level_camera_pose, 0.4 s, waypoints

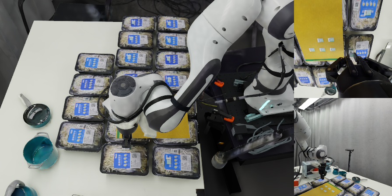R -70 908 403, -2 100 -1, -3 -1 -100, 24. Camera 1036, 0 84 55, 100 0 0
R483727351498600499497499400024

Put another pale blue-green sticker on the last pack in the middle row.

R473733335500600501496501400000
